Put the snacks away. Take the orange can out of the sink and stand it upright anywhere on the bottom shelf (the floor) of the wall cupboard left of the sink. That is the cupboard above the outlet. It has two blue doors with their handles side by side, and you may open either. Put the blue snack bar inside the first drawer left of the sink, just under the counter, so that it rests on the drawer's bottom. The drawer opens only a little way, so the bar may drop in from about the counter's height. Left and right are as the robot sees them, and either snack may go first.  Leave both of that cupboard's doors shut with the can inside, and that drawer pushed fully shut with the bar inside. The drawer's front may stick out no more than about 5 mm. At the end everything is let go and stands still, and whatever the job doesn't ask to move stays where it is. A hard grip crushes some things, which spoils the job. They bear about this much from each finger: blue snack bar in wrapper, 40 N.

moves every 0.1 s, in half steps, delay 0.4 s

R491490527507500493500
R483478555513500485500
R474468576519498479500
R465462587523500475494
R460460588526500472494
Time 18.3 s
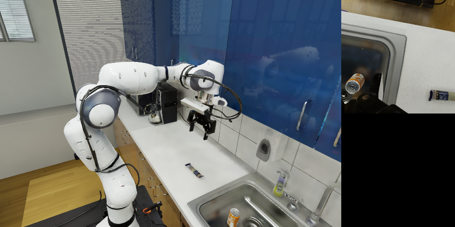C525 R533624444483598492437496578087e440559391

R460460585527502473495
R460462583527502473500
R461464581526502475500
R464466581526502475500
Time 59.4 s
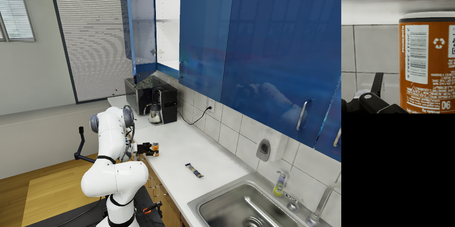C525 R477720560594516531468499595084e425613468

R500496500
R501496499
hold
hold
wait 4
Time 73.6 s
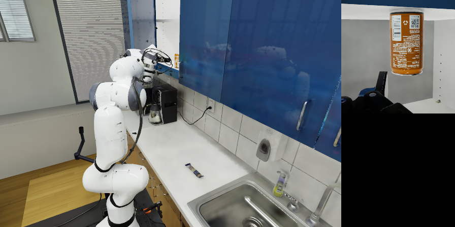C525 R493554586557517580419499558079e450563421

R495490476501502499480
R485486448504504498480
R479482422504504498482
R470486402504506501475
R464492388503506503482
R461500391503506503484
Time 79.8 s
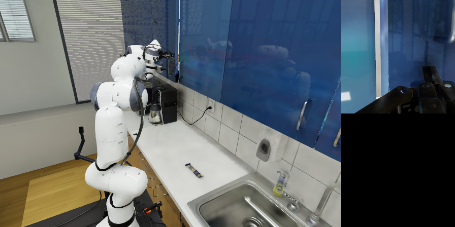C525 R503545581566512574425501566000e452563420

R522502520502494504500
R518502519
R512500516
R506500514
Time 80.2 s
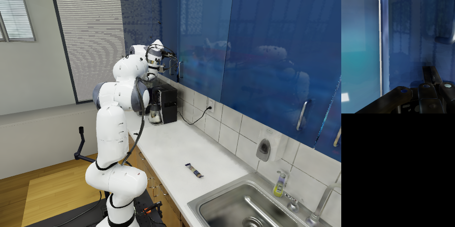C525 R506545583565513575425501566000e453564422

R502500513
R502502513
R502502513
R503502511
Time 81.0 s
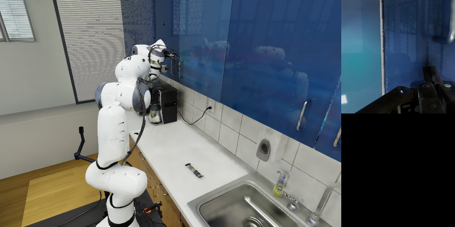C525 R509545584564513576423499564000e454564424

R506502500
R506502500
R506502500
R506502500
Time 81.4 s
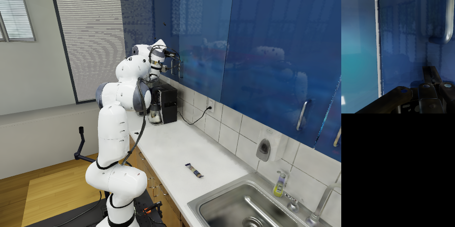C525 R508545585563513577423499563000e455565425

R506502500
R506502500
R506502500
R486514479
R467526459
R450536441499502499500
R438552425494502497500
R427560414491502498500
R426562412490504499500
R435576414486506498500
R444586416480508495500
R450592422478510494500
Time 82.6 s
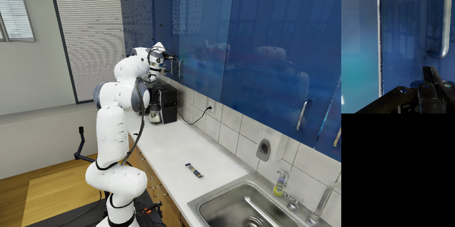C525 R506550583563514577423501563000e453563421

R454594426477510493514
R455594427474510490505
R457592428474508487500
R458592427472508486500
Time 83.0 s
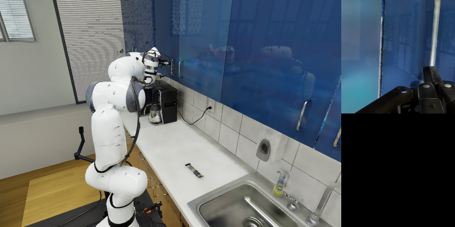C525 R500559577563518575423506563000e450561414

R458590427472508486500
R460588428472508486500
R460586428472508486500
R460586428472508486514
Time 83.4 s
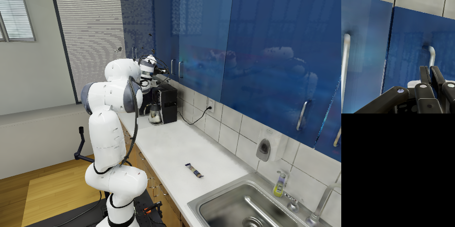C525 R496575571567527570426516565005e448560410

R461586427474506487500
R461586427474506487500
R464586427472508486494
R464584427472508486492
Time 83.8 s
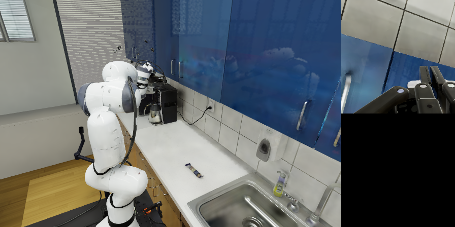C525 R493589566570533563429528564006e447559408

R463582428472508486500
R463584431473508489500
R464584432473508489500
R466586437473508489500
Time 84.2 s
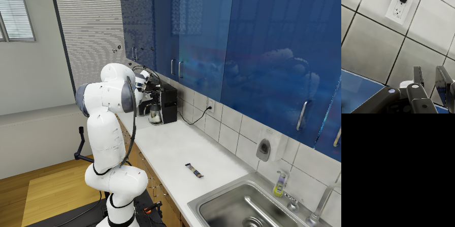C525 R490603561573538557432540561014e446559407

R466588439471506487500
R467588441471506487500
R467586441471508487506
R467586441471508487506
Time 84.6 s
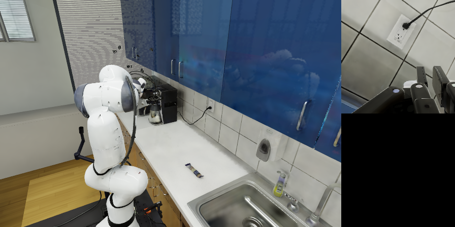C525 R486616555576542549435551557011e445560408

R466582442474508487500
R468582444474506487500
R469582442472506486500
R470580443472506486500
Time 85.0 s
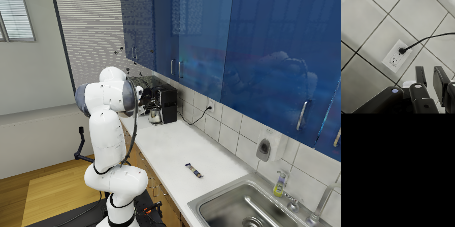C525 R483631550579545541439561551015e444560411

R470578443472506486500
R470578443472506486500
R472576445475506486500
R472576445474506484506
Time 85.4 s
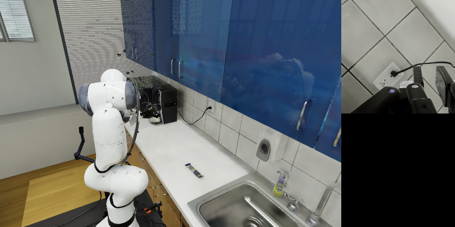C525 R480645545582547533442569543018e444562417

R472574445474506484506
R471572446474506484500
R471572449474506484500
R471570452475506486500
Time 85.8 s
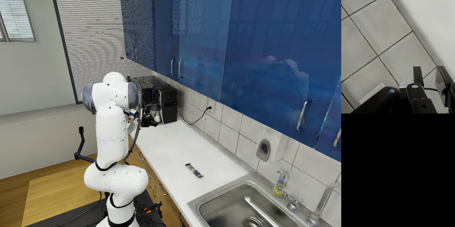C525 R477659540584548524446577535018e444564424

R471568457475506486500
R471566457475506486500
R471566460474506484500
R471566460474506484500
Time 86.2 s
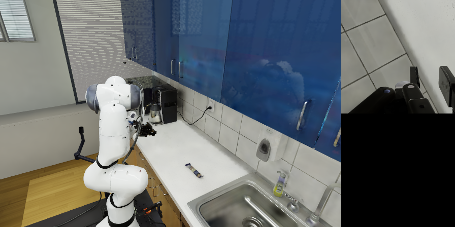C525 R474674533587547515450583525024e444568432

R470566462474506484505
R470566462474506484505
R470564465477506484500
R470564465477506484500
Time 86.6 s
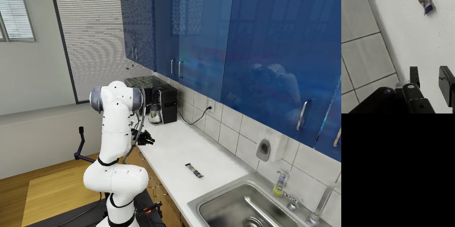C525 R471687528589546506454588514024e443574442

R471564466477506484500
R473562467477504484500
R476562470478504485500
R479564470481504485500
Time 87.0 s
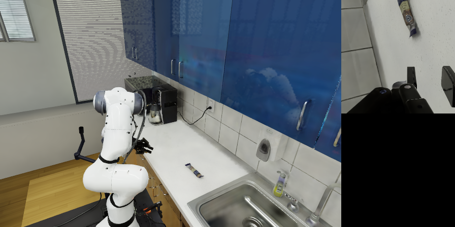C525 R468701522590543497458590503029e442583452

R482560473482502484500
R485562475487502485500
R486562477488502486500
R488560478491502486500
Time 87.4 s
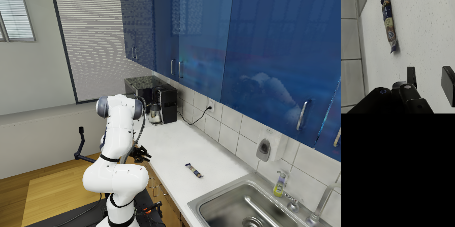C525 R466714518591539491460591494029e440592460

R491562481495500487505
R492562482498500487505
R495562485502498489500
R495564487505498488500
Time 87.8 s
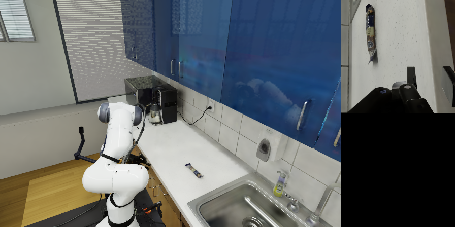C525 R465730513592536485462591485029e438605467

R497562492508496491500
R494542500510496492500
R495534506510494492500
R495524509510494492500
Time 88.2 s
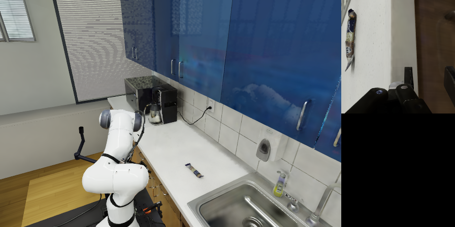C525 R465743508592533482463591480034e436616471

R493520510511492494500
R493516510511492494500
R492510512511492494500
R494504513511492494500
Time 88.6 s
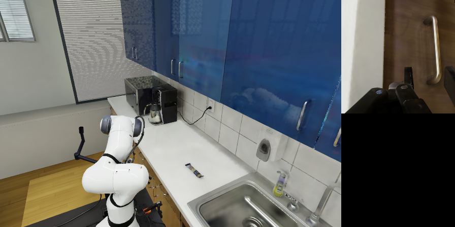C525 R466753505592532480464591480034e435625474

R492500515511492494500
R492498515511492494500
R494498513510492492500
R494498513510490492500
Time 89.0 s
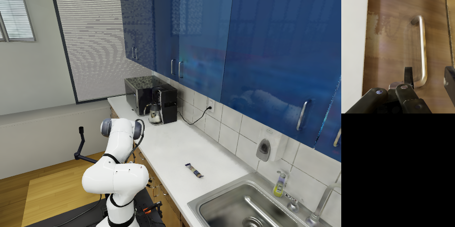C525 R466758504592532479464591480034e435629474

R492494515510490492500
R491488516511490494500
R491482516511492494500
R491478516511492494500
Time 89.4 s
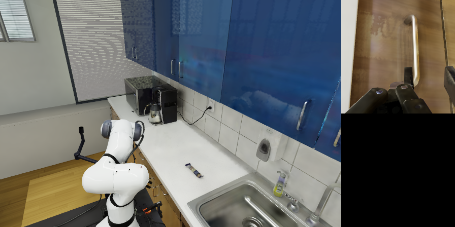C525 R466761504592532479464591480034e434632475

R491478516511492494500
R491478516510492495500
R492478512507492495500
R495478506506494497500
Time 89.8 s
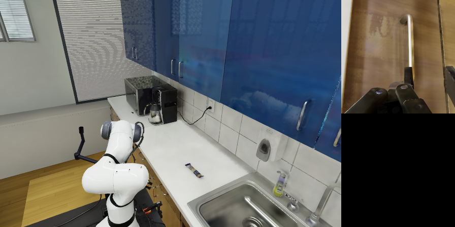C525 R466763504593532480464591480034e434634475

R500480503
R504482498
R505486494
R505490494
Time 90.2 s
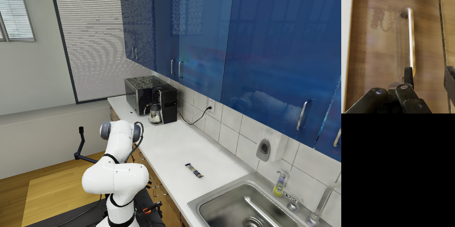C525 R465763506593532483466592483034e433633474

R503496494
hold
hold
hold
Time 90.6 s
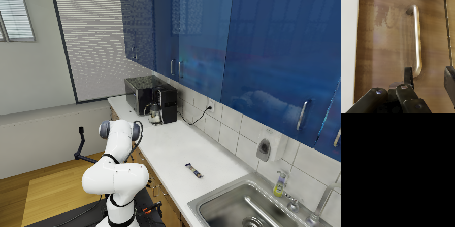C525 R465761506594531485467593483034e432632474

hold
hold
hold
hold
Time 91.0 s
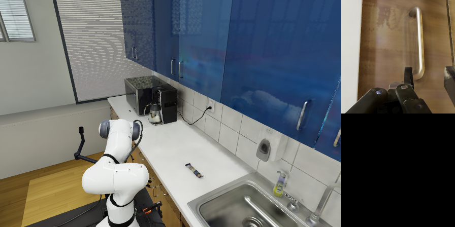C525 R465760506594531485467593483034e432631474

R499504501
R496504502
R496504502
R525512496
R555522490
R574528487
R583536483
R580538483
R566534484
R555530487
R535524491
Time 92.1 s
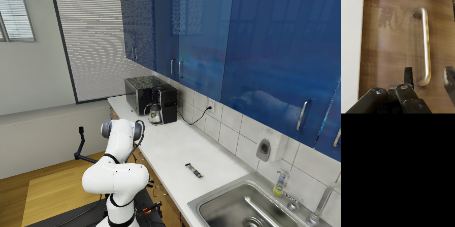C525 R472761505594530485468593483034e435631475

R524520495
R513516498501498501467
R507514498501498501467
R504514498501498501470
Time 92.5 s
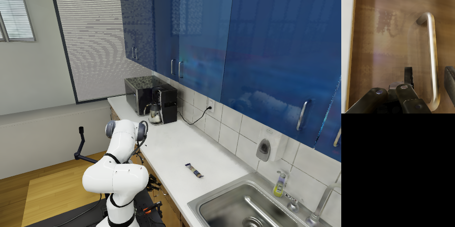C525 R482764503594530484468593483034e440632475

R503512500501498501479
R507504501500500500488
R509500502500500497492
R509500502500500497492
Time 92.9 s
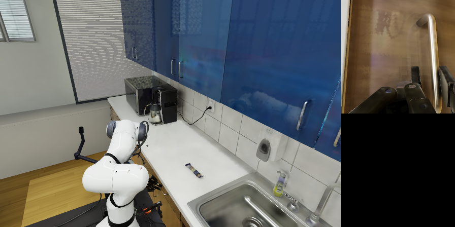C525 R484766502594530484467593483017e441633475

R509500502500500497492
R509500502
R509500502
R507500501
R507500501
R507500501
R507500501
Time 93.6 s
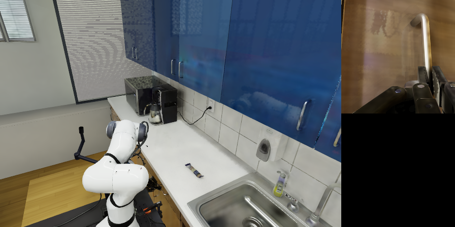C525 R484767502594531484466593483008e441633475

R507500501
R507500501
R507500501
R507500501
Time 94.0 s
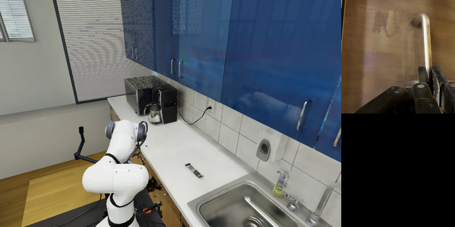C525 R484767502594530485467593483008e440633475

R481500488
R455500472
R433500461
R408500449
R387500437
R379500434
R385500436
R400500444
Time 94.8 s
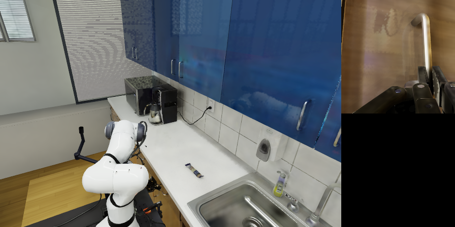C525 R483767501594530485468593483008e438634475

R426500457
R437500465
R446500467
R448500469
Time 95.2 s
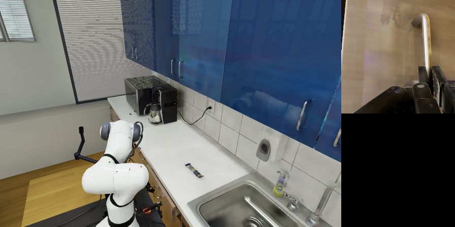C525 R471767495595529485469594483008e433634474

R446500467
R443500467
R442500466
R442500466
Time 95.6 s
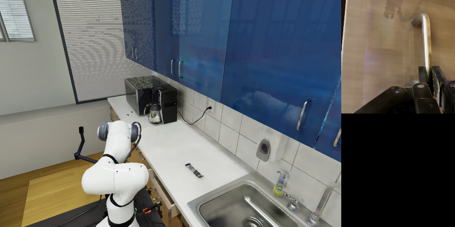C525 R466767493595528486469594483008e430634474

R443500467
R449500470
R455500472
R461500475
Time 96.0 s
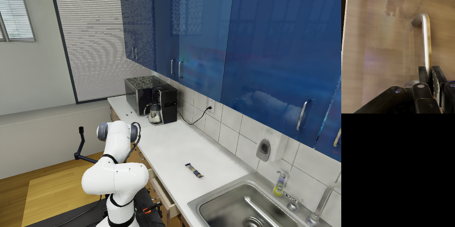C525 R464767491595528486469594483008e429634474

R462500476
R465500479
R475500483
R487500491
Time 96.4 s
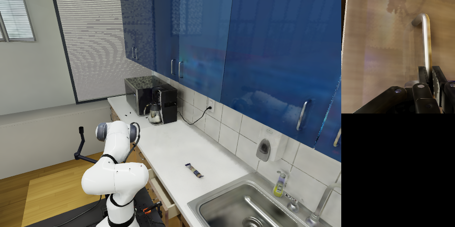C525 R461767490595528486469594483008e428634474

hold
hold
hold
hold
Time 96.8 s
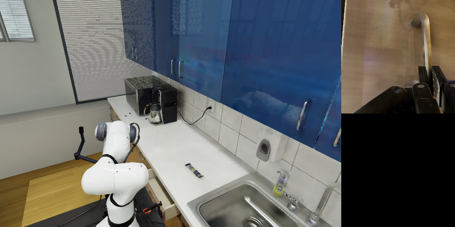C525 R457767487594529485468593483008e427634473

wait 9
R504500498499500501522
R504500498499500501522
R503500500499500501522
R503498508500496500513
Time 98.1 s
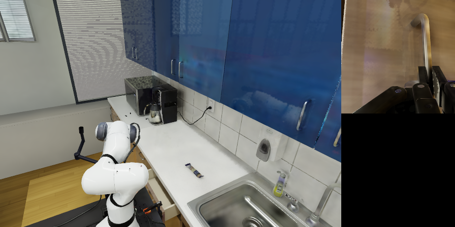C525 R456767487594530484468593483008e427634473

R501498511
R499498513
R499498513
R501498511
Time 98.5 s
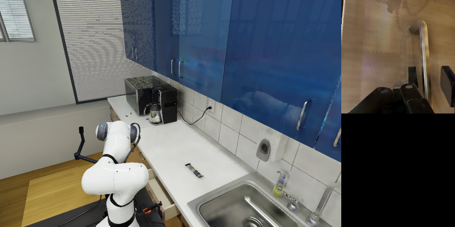C525 R457767486594530482467593483027e428634474

R499498510
R499500507
R499500504
hold
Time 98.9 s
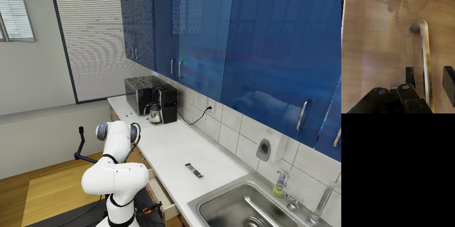C525 R457767486594530482467593483031e428634474

hold
hold
R474472511499500504500
R444444522498498509500
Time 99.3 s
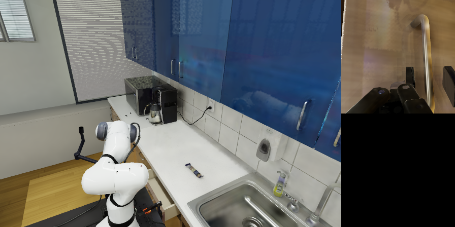C525 R456767487594531484467593483031e428634473

R441406535497494519500
R450374541493494526500
R472352540490494532500
R493344534488494537500
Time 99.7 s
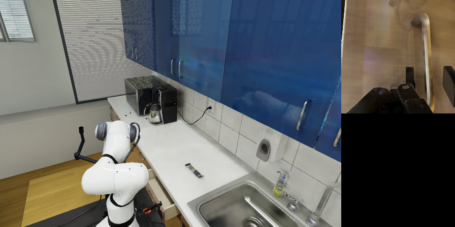C525 R455766488594531485466593482031e427632473

R514350526488496537500
R525360520488496537500
R547370513488494540500
R563378511488494543500
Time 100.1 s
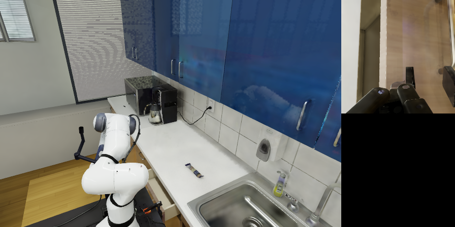C525 R447754496592539490460589478031e428620471

R579402502489496539500
R589424494490498534500
R586444489492498530500
R582458488493498529500
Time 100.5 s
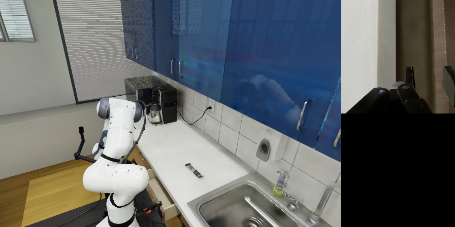C525 R450732504582556492444577470031e440594461

R579462491494498527500
R578462495496500526500
R582462499496500526500
R584462500494500527500
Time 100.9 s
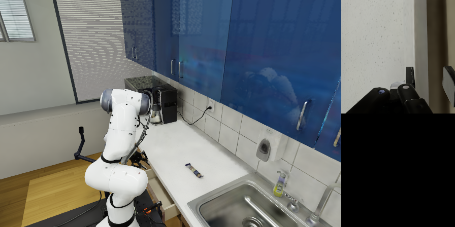C525 R464721506572569492433566464031e451579449

R582464502496500526500
R587466503496500526505
R587468503496498526505
R584470506496498526500
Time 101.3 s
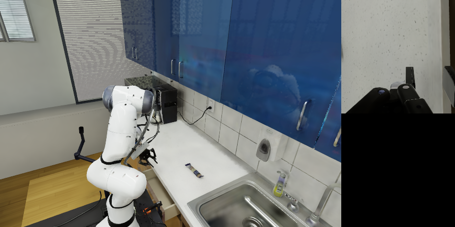C525 R476717506563577491427556461031e457573440

R585474507494498527507
R587476509496500529507
R587478514497500527505
R590482520497500527510
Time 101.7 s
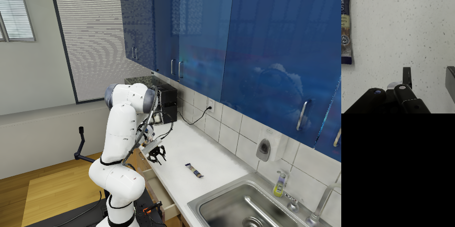C525 R490713507554584490422545457036e461570433

R592484521497498527510
R590488523497498527508
R590492525496498529507
R591498528496498529507
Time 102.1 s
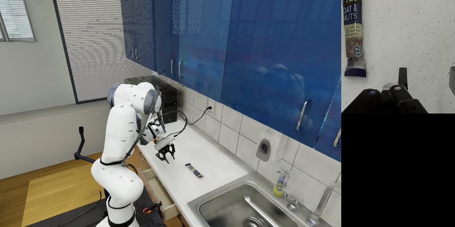C525 R503709506543589488418534455044e465569429

R592504530496500531513
R588506526496500529507
R566508522495502523505
R555508523494502522507
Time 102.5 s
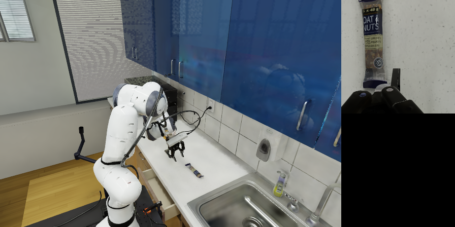C525 R516705507533593487416523452058e470569427

R542508522495502520507
R539506522494502519507
R536504519495502517500
R531506517497504516500
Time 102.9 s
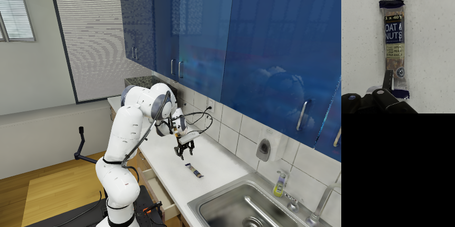C525 R529705508524596486415514450068e476572428

R525506517498504514500
R521506516498504514500
R518506516498504514500
R518504516498504514500
